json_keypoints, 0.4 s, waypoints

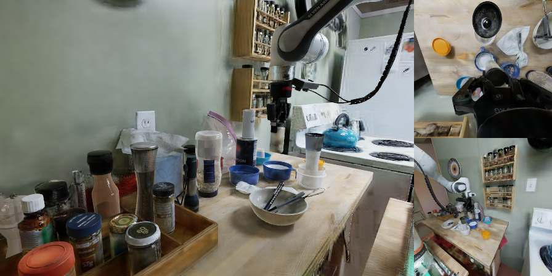R 479 -42 188, 1 1 -100, -2 100 1, 49. Camera 94 733 317, 68 -71 -19, -72 -69 1
{"arm": {"points": [477.8, -42.9, 307.9, 479.5, -76.3, 187.6, 478.4, -7.4, 188.3]}}

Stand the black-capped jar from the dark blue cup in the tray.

{"arm": {"points": [441.7, 129.3, 320.6, 442.6, 114.6, 200.6, 442.1, 143.9, 200.6]}}
